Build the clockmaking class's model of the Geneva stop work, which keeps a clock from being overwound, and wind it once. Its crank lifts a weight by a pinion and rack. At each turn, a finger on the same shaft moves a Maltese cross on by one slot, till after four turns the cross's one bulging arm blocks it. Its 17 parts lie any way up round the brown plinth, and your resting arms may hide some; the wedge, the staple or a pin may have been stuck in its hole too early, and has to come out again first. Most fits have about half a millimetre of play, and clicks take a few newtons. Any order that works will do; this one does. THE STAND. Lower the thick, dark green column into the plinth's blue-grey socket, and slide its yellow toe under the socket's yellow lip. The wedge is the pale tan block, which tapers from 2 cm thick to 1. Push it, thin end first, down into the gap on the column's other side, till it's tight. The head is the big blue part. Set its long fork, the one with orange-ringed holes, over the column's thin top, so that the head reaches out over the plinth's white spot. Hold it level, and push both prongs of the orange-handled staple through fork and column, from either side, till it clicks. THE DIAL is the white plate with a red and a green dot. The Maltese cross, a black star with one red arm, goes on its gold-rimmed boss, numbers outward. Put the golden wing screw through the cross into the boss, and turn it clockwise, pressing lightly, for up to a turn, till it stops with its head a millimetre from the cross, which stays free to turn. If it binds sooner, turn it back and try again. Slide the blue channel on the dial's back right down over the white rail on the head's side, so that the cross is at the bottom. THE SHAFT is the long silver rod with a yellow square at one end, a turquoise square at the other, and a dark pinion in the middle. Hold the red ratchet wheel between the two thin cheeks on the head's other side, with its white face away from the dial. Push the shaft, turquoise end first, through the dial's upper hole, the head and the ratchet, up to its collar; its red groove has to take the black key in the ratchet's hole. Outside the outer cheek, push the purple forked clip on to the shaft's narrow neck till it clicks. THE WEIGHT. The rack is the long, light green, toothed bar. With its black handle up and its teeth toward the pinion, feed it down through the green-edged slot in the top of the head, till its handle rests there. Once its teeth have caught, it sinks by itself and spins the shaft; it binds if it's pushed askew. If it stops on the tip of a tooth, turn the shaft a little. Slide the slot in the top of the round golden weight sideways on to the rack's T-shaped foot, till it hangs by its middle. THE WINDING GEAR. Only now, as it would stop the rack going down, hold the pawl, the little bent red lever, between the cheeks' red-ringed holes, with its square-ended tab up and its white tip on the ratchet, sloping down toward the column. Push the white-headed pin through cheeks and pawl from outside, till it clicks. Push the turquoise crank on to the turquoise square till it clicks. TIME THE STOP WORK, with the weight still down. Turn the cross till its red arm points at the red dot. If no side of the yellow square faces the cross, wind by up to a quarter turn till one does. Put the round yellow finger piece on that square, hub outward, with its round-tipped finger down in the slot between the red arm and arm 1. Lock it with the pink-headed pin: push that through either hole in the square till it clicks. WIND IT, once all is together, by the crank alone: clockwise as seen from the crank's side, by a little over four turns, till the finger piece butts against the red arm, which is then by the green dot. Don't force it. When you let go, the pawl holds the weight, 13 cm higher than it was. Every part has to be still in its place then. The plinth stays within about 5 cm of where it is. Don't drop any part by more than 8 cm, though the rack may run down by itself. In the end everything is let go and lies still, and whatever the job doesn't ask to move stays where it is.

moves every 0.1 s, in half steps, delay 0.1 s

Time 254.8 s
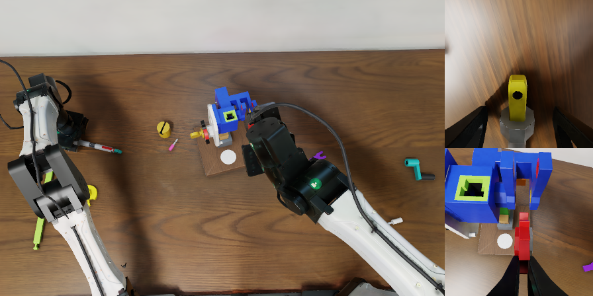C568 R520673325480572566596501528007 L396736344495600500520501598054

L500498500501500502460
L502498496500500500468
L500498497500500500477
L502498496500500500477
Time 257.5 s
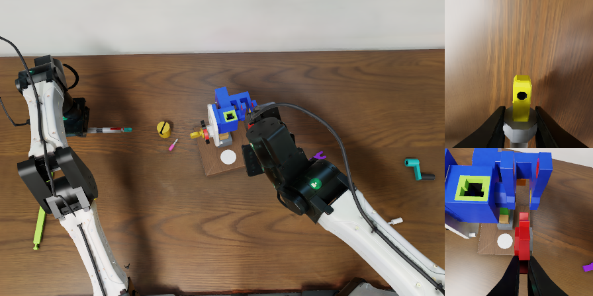C568 R520673325480572566596501528007 L407722347497600497486502599024

L557536526503416503490
L542548517503436503490
L530552509500454503490
L514530504500472503490
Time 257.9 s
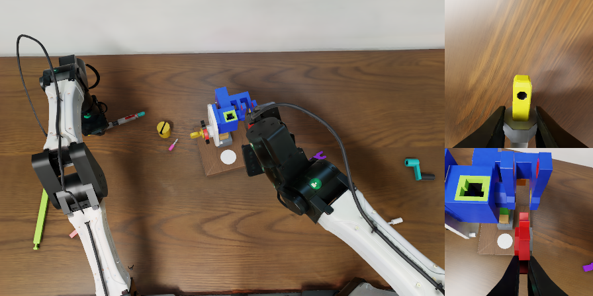C568 R520673325480572566596501528007 L415728350497600497453502588024

L506510508501484504490
L503502510503492503490
L503500510
L503500510
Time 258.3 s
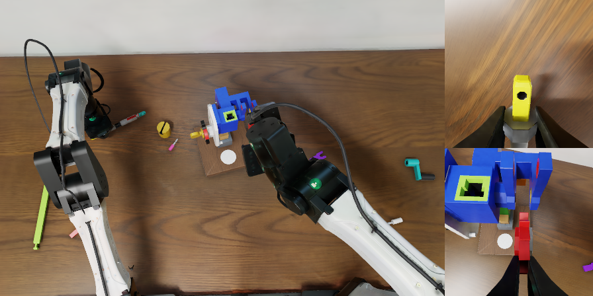C568 R520673325480572566596501528007 L416730350497600495444502583024

L505500512
L505500509
L503500510
L501500507
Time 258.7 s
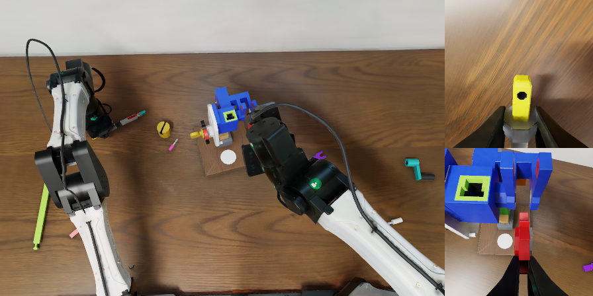C568 R520673325480572566596501528007 L417731350497600496444502583024

L498500504
L497498505
L498500504
hold
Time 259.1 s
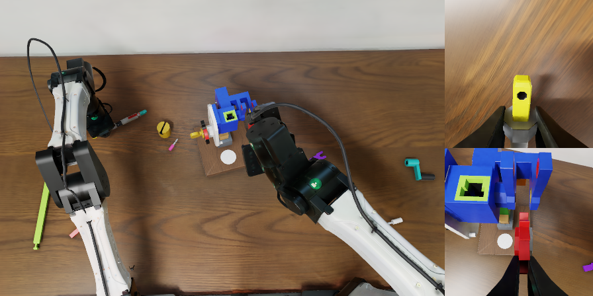C568 R520673325480572566596501528007 L417730351496600496444501583024

hold
hold
L499510498
L497516500499498498490
L499522496
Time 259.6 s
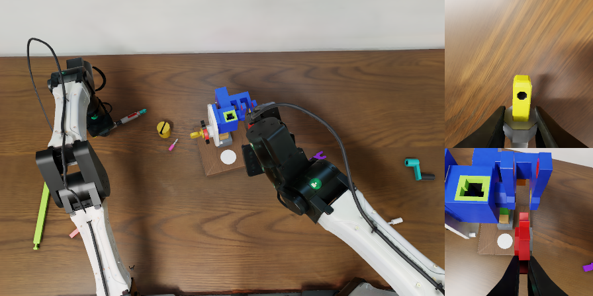C568 R520673325480572566596501528007 L416731352496600497444500583024

L499526493
L498522494499498496490
L500522490
L501528486496498495490
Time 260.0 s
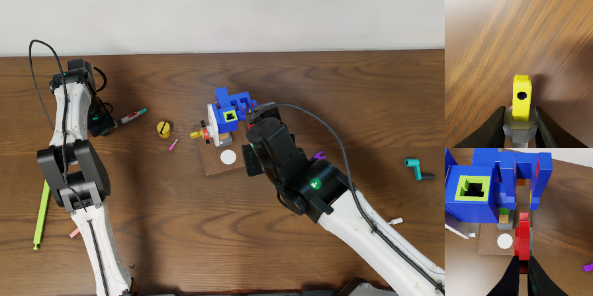C568 R520673325480572566596501528007 L416733353495600499444499583024

L505524483495498494490
L505520483495498494490
L505514483495498494490
L503514485495498494490
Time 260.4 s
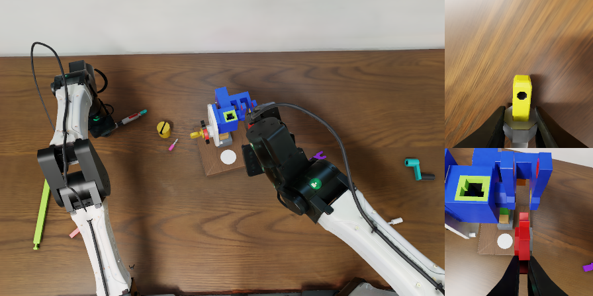C568 R520673325480572566596501528007 L416735353495600499444499583024

L503512485495498494490
L503512485495498494490
L501512486495498497490
L500506490
L498502494
hold
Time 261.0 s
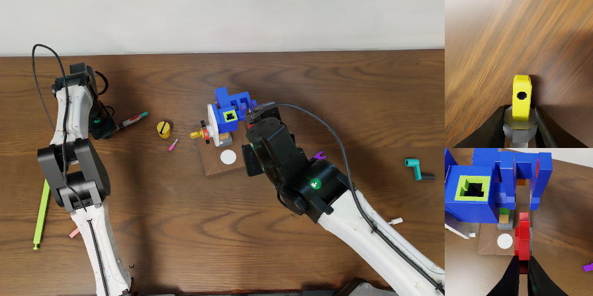C568 R520673325480572566596501528007 L417736352497600497444501583024

hold
hold
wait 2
L502500499500500500526
L502500499500500500526
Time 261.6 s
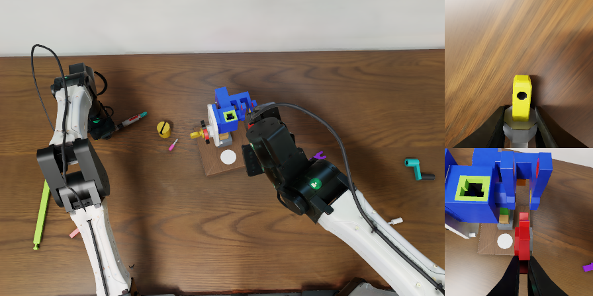C568 R520673325480572566596501528007 L416736351497600497443501582028

L502500499500500500520
hold
hold
hold
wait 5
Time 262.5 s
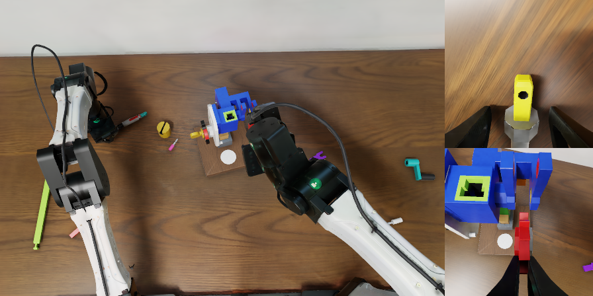C568 R520673325480572566596501528007 L416736351497600497443501582048

L500498500
L500492500
L500488500
L500478500
L500470500
L501454504
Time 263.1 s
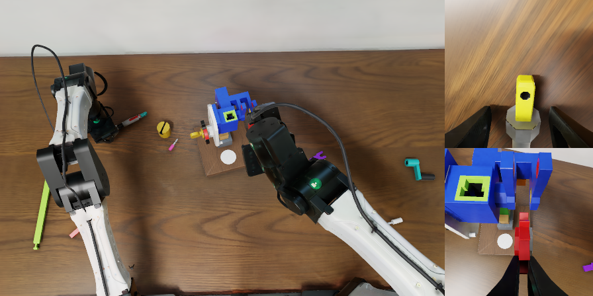C568 R520673325480572566596501528007 L417736350498600495443503582048

L503440513
L494432528513516497500
L488432530516530495500
L486444530520554486500
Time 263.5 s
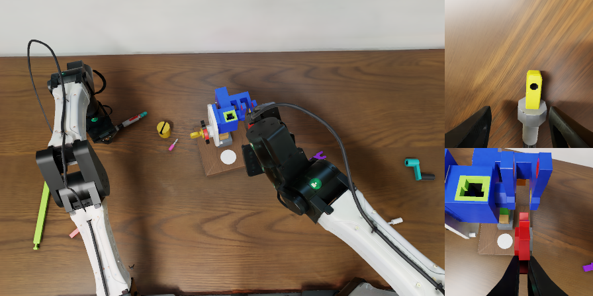C568 R520673325480572566596501528007 L417731349499600493445506583048

L482456525520570484500
L482464522523582481500
L485470520525588480500
L490478516526592481500
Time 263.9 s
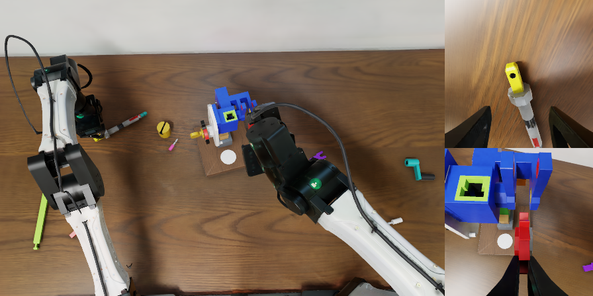C568 R520673325480572566596501528007 L415725350508600499472503596048

L490482516529594482500
L489482514532594482500
L489482514536594484500
L487484513540592486500
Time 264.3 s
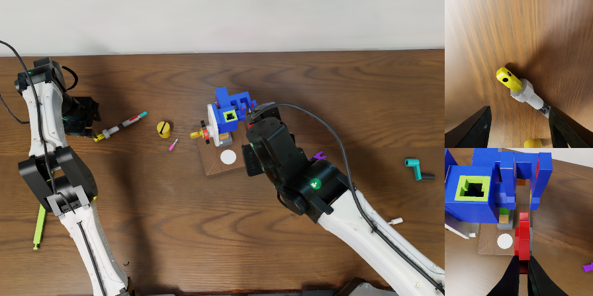C568 R520673325480572566596501528007 L412724350520598504514493599048

L489482512543592486500
L488484510545590486500
L488486510550590488500
L488484510552588491500
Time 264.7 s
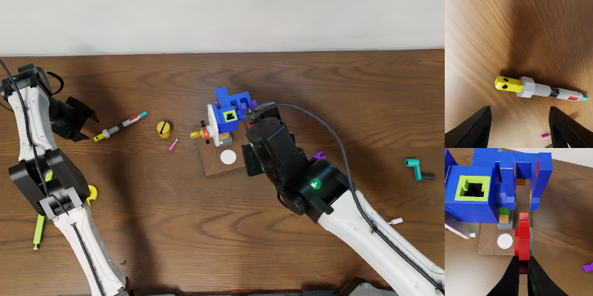C568 R520673325480572566596501528007 L410723349531594510551475582048

L486484509555588491500
L489486506558586492500
L486490509562584493500
L485486507566580495500
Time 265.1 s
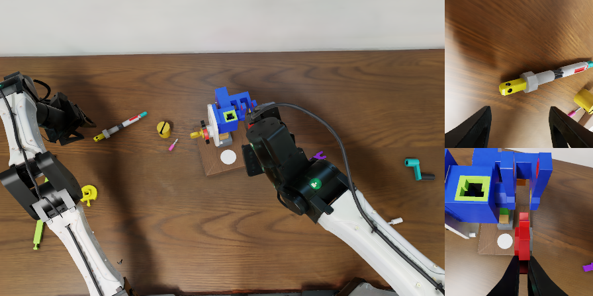C568 R520673325480572566596501528007 L407723347542589516575456549048

L488490505567580497500
L490494500568576498500
L490498498570576500500
L490498498574572502500
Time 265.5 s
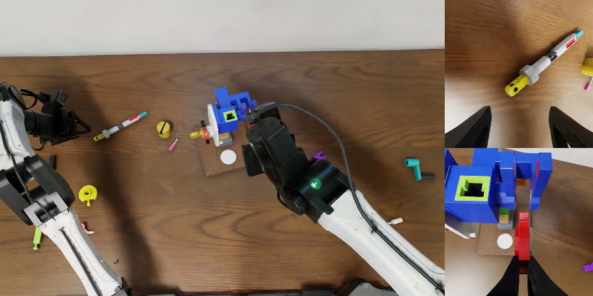C568 R520673325480572566596501528007 L404723346552582523584445506048

L487494503579570502500
L488494502582566505500
L488494505584564508500
L491498502586560510500
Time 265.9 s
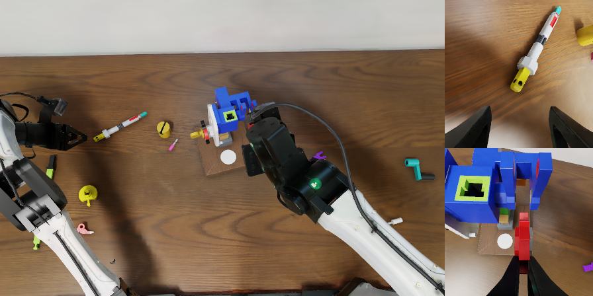C568 R520673325480572566596501528007 L402724343561573530578450463048

L491496505591556513500
L498502507589550515500
L504498507588546516500
L515490519573536513500
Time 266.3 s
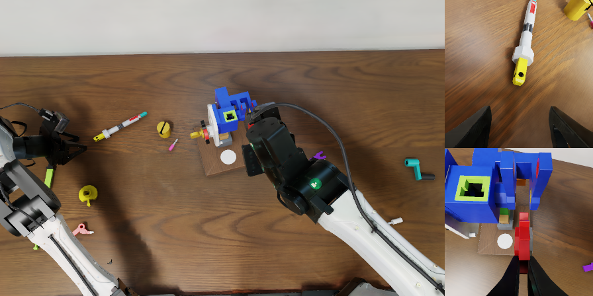C568 R520673325480572566596501528007 L402730341568562539566472430048

L522482526559526512500
L514472527542516510500
L506462523529508507500
L500454526523506507500
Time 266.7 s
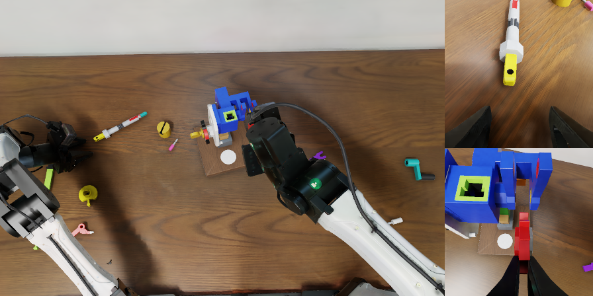C568 R520673325480572566596501528007 L404735341571556543558489419048

L499452524521504506500
L497454525519504508500
L497454525519504508500
L498458523516504507500
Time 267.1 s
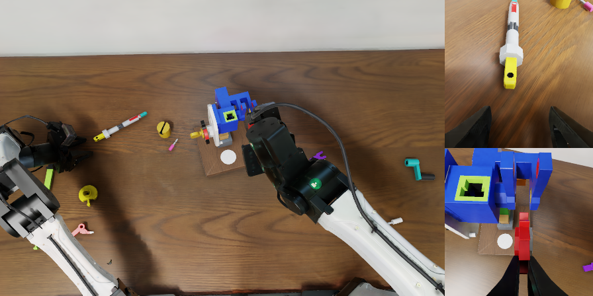C568 R520673325480572566596501528007 L405734342571555544557492418048

L497468518512502505500
L495480512508500504500
L495490507
L495498504
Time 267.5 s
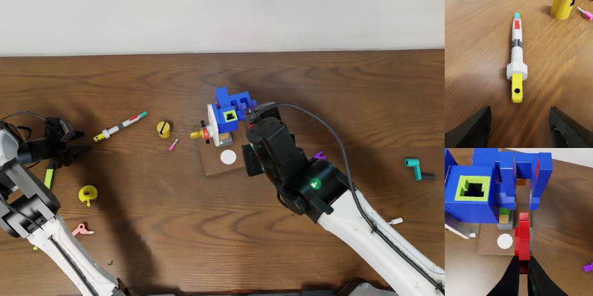C568 R520673325480572566596501528007 L405729344571553547556498417048

hold
hold
L499504498
L500504497
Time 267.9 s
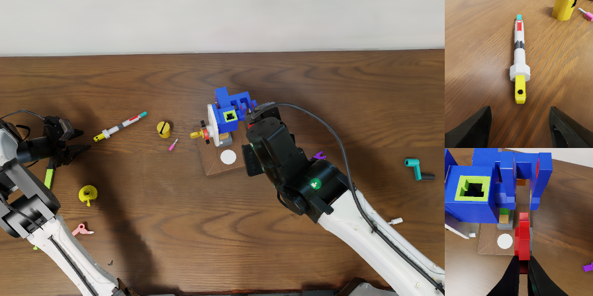C568 R520673325480572566596501528007 L404728345570553547556499417048

L500504497
L500504497
L500504497
L500504497
hold
L503506500499500498492
L507508502499500498492
L511510504
L514512504
L520512502496498495500
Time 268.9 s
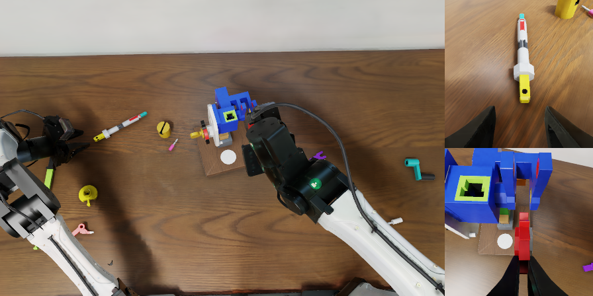C568 R520673325480572566596501528007 L404729346569554548556501417041

L523512502496498495500
L524510501495498494500
L521504504496498495500
L519500505
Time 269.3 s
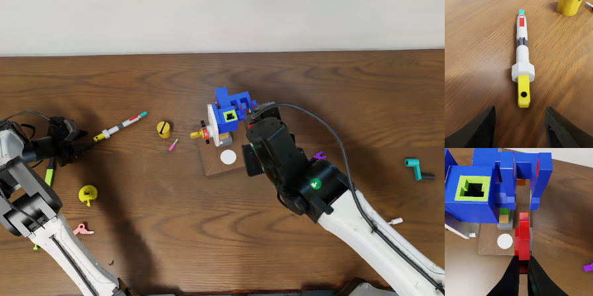C568 R520673325480572566596501528007 L406732347569554548557501418041

L521502504
L522502505
L522504505
L521504504
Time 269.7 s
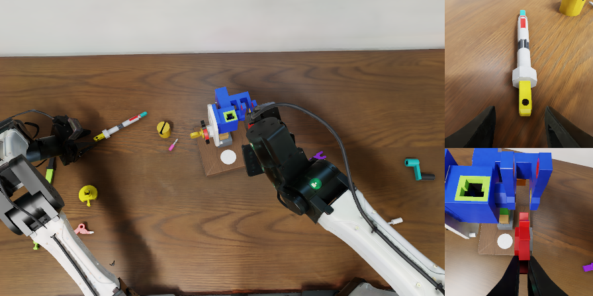C568 R520673325480572566596501528007 L407733348569554548557501418041

L521504504
L521504504
L521504504
L521504504
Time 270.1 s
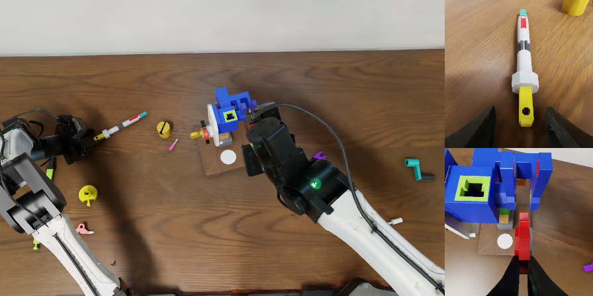C568 R520673325480572566596501528007 L409734349569554548557501418041

L521504504
L518502500
L514498499
L510496497
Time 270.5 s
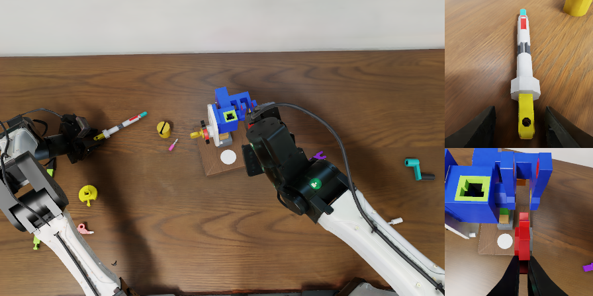C568 R520673325480572566596501528007 L411735350569554548557501418041

L510496497
L510498497
L510498497
L507498499
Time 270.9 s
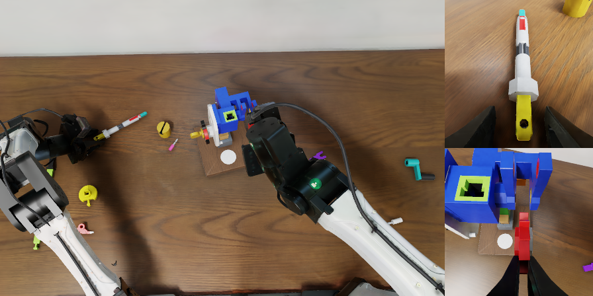C568 R520673325480572566596501528007 L412735350569554548557499418041

L504498499
hold
hold
hold
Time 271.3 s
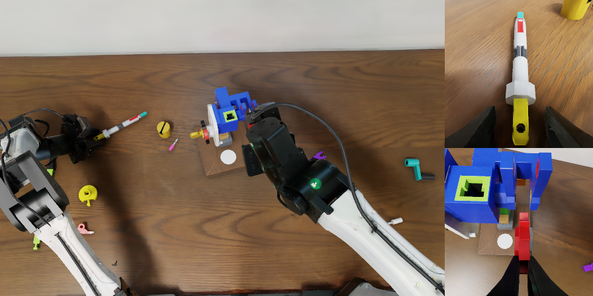C568 R520673325480572566596501528007 L412735350570553548557499418041

hold
L500500500500500500460
L500500500500500500460
L500500500500500500485
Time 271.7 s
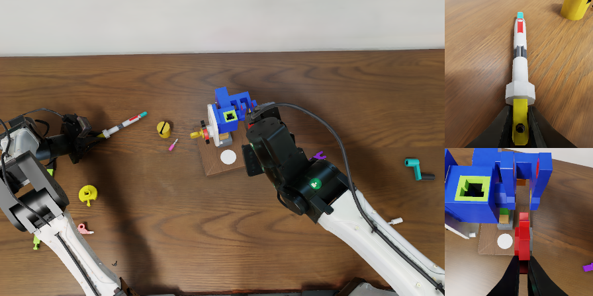C568 R520673325480572566596501528007 L412735350570553548557499418011

L500500500500500500490
L500500500500500500490
L500500500500500500490
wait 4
L500498500
hold
L500492500
L500488500
L500480500
L498474501
L500466500
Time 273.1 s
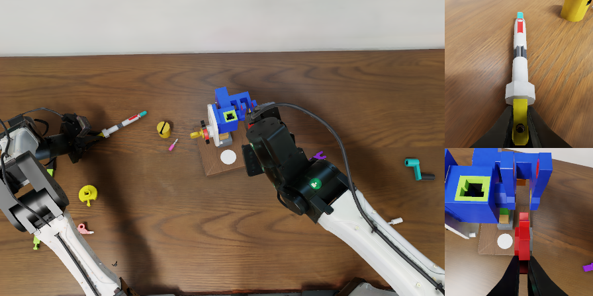C568 R520673325480572566596501528007 L412734350570553548557500418011

L500460500
L497446503
L497436505
L495418517519500510490
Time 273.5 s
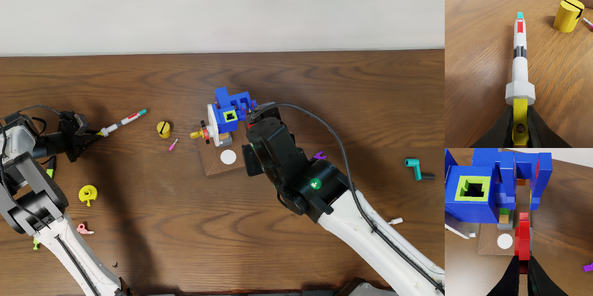C568 R520673325480572566596501528007 L413729349570553547557497418011

L493406526532500517490
L504400527549502522490
L516408523557504523490
L532420507559508522490
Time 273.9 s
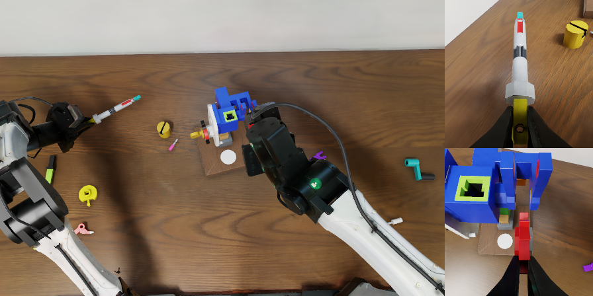C568 R520673325480572566596501528007 L411714353563551559555523420011

L543424496558510520490
L550424482556512518490
L558424473556512518490
L565426460555514520490
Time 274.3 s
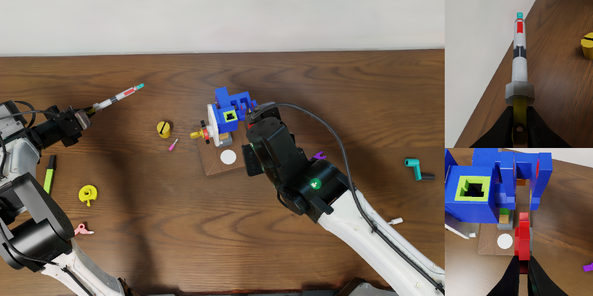C568 R520673325480572566596501528007 L417699354558536573543562435011

L573432450552516519490
L581440439551518521490
L585446430552518522490
L591456418549518522490
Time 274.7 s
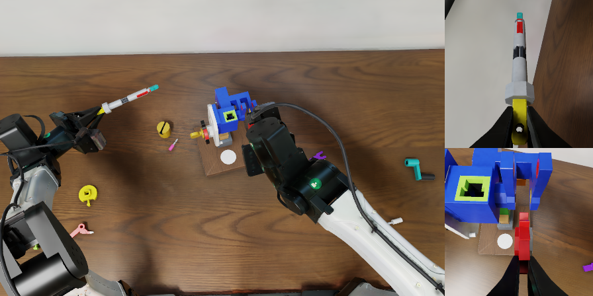C568 R520673325480572566596501528007 L431683344561515578521591466011

L596462411547518523490
L594474413542516520490
L591482418538514518490
L567498446520508509490
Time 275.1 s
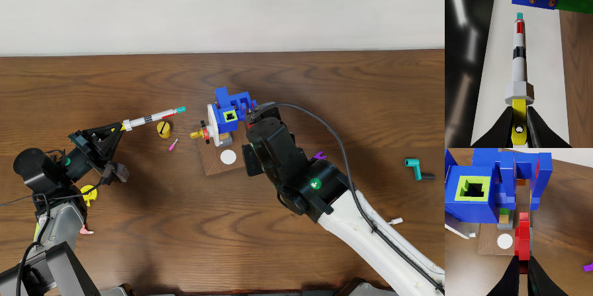C568 R520673325480572566596501528007 L447675330567502574504600494011

L545506473508502504490
L516508497
L499508508499492498490
L490508513497490497490
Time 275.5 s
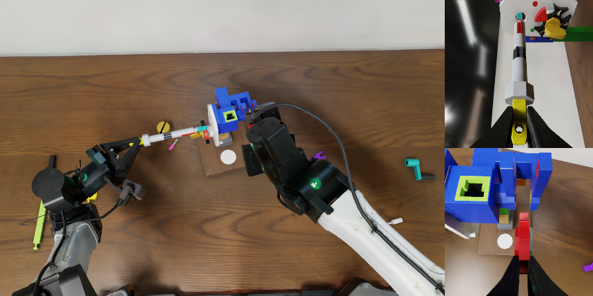C568 R520673325480572566596501528007 L457674322572499569499600502011

L489510514496490498490
L489510514495490497490
L487508516496490498490
L490508513496492498490
